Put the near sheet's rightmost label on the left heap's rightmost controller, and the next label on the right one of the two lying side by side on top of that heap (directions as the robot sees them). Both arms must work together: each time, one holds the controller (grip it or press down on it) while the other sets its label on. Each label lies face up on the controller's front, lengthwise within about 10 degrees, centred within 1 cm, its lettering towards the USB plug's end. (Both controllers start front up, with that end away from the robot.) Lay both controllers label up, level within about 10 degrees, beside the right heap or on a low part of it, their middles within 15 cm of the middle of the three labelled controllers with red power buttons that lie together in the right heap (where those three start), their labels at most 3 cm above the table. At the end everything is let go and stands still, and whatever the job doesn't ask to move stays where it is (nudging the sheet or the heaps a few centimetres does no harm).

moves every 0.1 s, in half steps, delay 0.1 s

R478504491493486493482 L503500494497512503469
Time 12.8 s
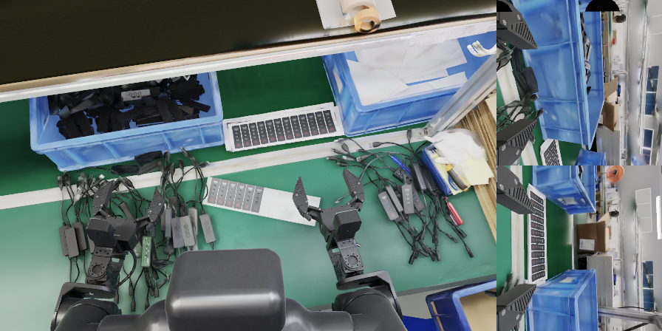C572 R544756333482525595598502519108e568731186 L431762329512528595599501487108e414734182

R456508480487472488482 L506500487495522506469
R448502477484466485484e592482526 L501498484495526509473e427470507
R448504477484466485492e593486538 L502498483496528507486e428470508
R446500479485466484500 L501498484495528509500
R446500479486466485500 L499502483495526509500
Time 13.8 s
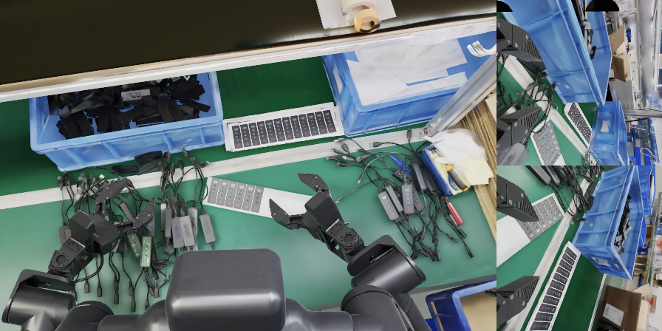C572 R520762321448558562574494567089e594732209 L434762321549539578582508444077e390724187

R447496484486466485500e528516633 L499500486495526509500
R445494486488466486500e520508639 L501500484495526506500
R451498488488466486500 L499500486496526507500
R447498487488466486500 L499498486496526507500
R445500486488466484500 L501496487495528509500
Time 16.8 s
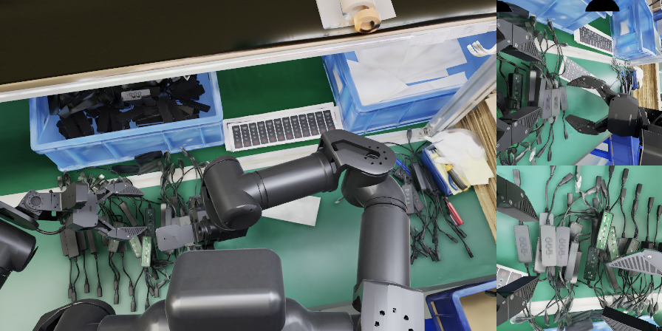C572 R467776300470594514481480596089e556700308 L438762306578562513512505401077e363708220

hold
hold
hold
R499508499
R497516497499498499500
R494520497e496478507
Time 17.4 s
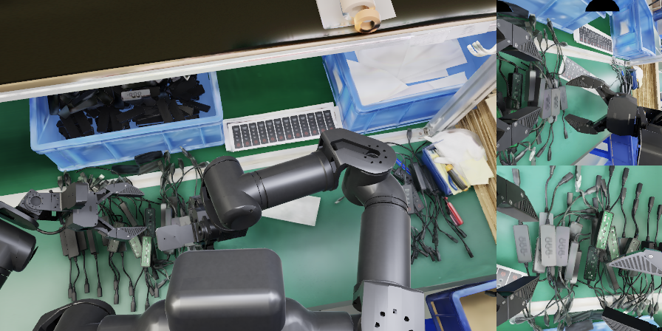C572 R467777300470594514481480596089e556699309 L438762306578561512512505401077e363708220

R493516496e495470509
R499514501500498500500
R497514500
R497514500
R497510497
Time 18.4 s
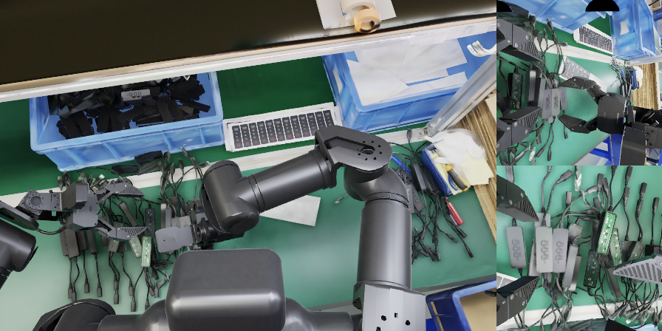C572 R465782299470595512480481596089e555695310 L438762306578561512512505401077e363708220

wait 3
R500500500499498499494
R500500500499498499494
R499500504500500500488
R500502500500500500488
R500502500500500500488
R501500499500500500488
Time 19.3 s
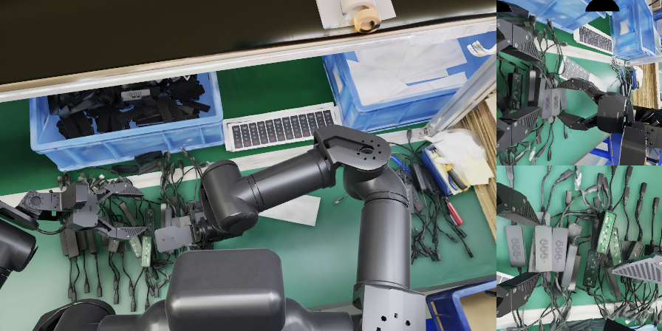C572 R465782299470595512479481596077e555695310 L438762306578561512512505401077e363708220

R501500499500500500488
R500500500499500501494
R500500500499500501494
R508480497500500500494
R518458495500500500504
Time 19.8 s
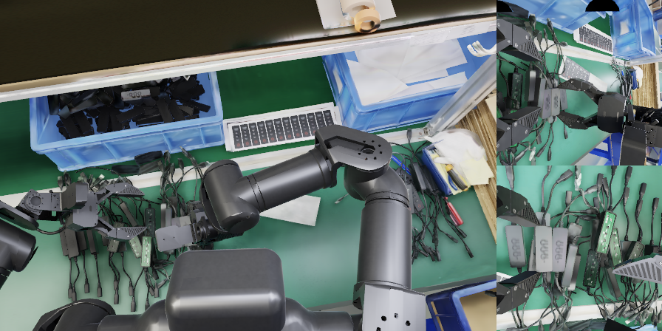C572 R466781299470595512479482596075e556695310 L438762306578561512512505401077e363707221

R533462505499502501500 L526504510500504500500
R545478516497504503500 L554510521500508500500
R552488517496506502500 L568514523500512500500
R532490512e538478497 L542512513500508500500
R533498514496504502500e541480494 L537514512500508503500
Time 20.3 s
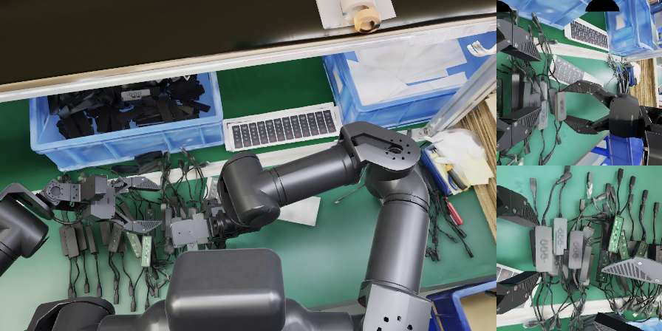C572 R474776300470595510482484597075e566691309 L448763310579561508507505400077e360703233

R546504515494504500500 L556514521500508500500
R558506522496508502500 L571512529501510501500
R535502512 L552500523503506497500
R537502512497504500500 L549498523503506497500
R545502513494504500500 L556510524500508500500
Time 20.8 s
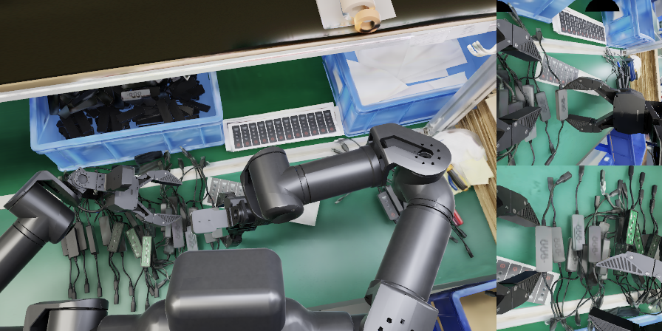C572 R484776303469595507485488598075e578688306 L460766314579562503500505400077e366716241

R558504520494506500500 L574512526500510500500
R539502514 L546506520
R537502512497504500500 L548506519501506499500
R545502513496504502500 L555512525500508500500
R558504520496506502500e562500458 L572512524500510500500
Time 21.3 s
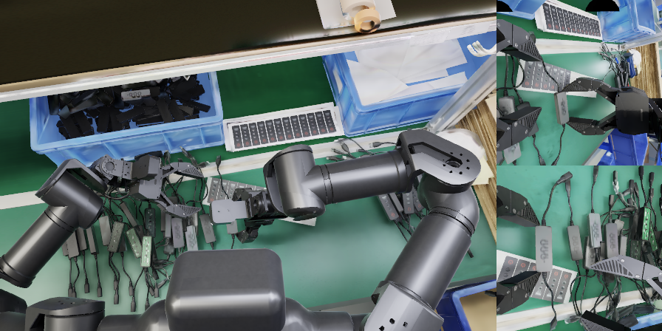C572 R495777306469595504489492599075e588687300 L473769319579562498493506400077e375728251

R537502512496506502500e541504470 L545508519
R536504511496506502500 L544512510501506499500
R545504513496504502500 L556524513500508500500
R555504517496506502500 L568524508499510499500
R537502512 L544516508500506500500
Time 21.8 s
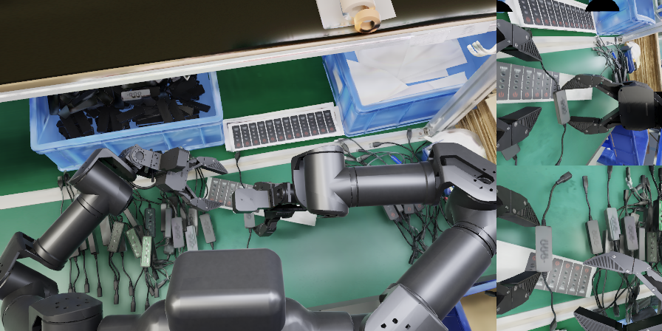C572 R506779309468595502493496600075e599686292 L488773323579561492486506401077e386735260

R530502511497504500500 L533516503500506500500
R527502508 L533518500
R528502511497504500500 L534520495500504500500
R525500509 L527516497501504501500
R519500509 L520512499
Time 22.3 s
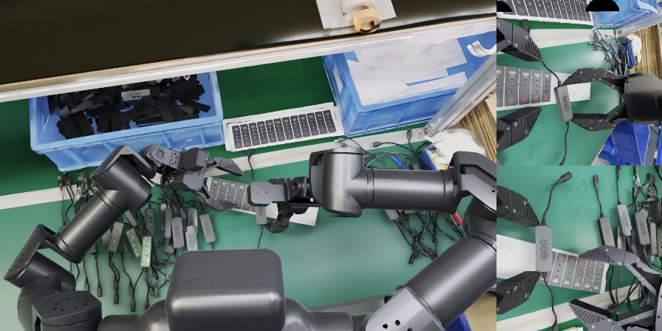C572 R513779311467594500495499600075e605685287 L496777323578562489481505402077e393738264

R515500508499502501500 L517508499501502499500
R513500506 L516508501
R515500508 L516510501500502500500
R513500506 L514508499
R513500506500502500500 L514508499500502500500
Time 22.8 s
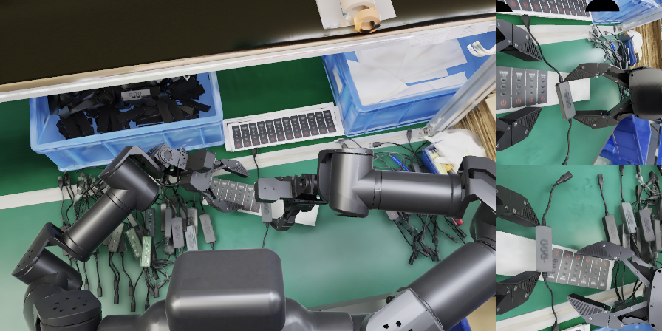C572 R516780312467594499496500600075e608684284 L500780323578561487480506402077e396739266

R509500505 L508506500
R504498504 L506502500
R503498503
R503498503
hold
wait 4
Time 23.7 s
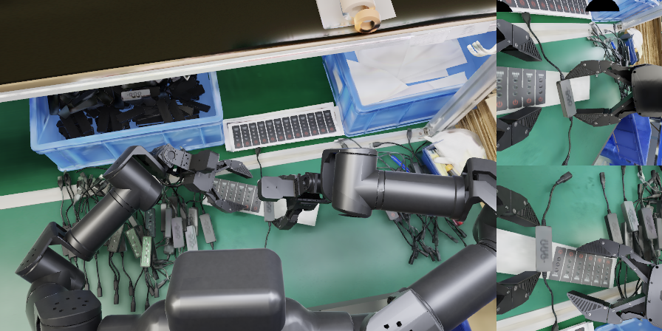C572 R518780313467594500497500600075e609684283 L501780322578561487479506402077e398740266

L503510497
L505518494503502500500
L505522491
L504520493
L503518494
L503516494
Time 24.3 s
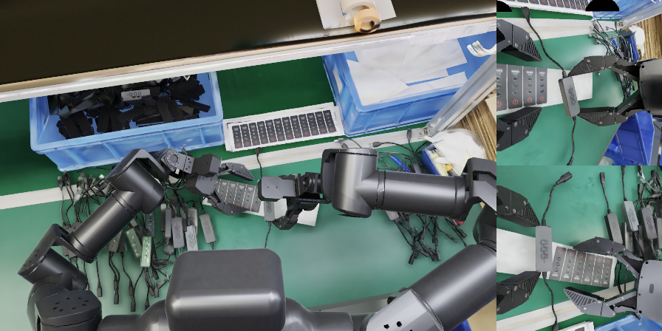C572 R518780313467594500497500600075e609684283 L502784321578562487478507403077e398741266

L503516494
L503516494
L501510496
L501504499
L501504499
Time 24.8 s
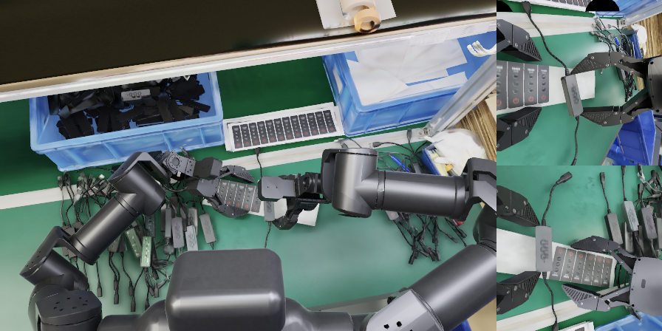C572 R518780313467594500497500600075e609684283 L503786321578561487478507403077e399741265

L500504497
L500504497
L500504497
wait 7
L499502499500500500494
L499502499500500500494
L499504499500500500488
L497504500500500500490
L497504500499500501493
L496506502499498501494
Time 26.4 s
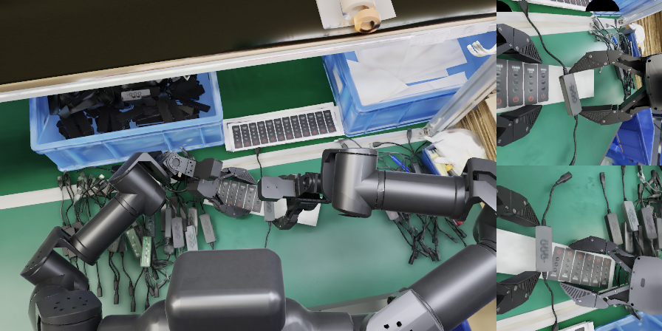C572 R518780313467594500497500600075e609684283 L503786320578561487477508403071e399742265

L496506502499498501494
L496504502500500503494
L497486500500500503504
L497468500
L508444485497486500500
L518426474494472497500
L525422455493468496500
